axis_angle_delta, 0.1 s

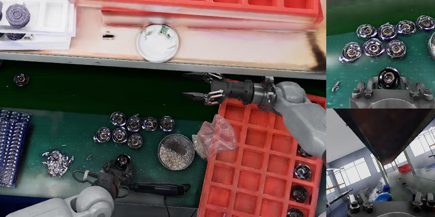R 512 -23 231, 1 99 13, 93 4 -37, 71. L 310 158 14, 56 -11 -82, -20 -98 -1, 47. Camera 113 15 1324, 28 2 -96, 7 -100 0

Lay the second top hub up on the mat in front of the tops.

right position: 0.0 0.0 0.0; gripper: 7.2
left position: -0.2 0.0 -0.3; rotation: -0.22 0.90 -0.38 0.5; gripper: 0.9
